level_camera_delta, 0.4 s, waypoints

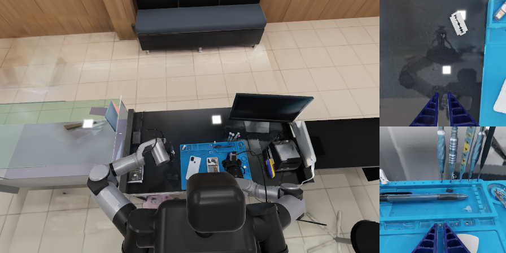R 255 1210 396, -4 44 90, 100 0 5, 9. L -162 1113 322, -1 98 17, 100 0 6, 13. Camera 1225, -1 89 45, 100 1 0

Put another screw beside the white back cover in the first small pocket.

R498493499499500500504 L500500500
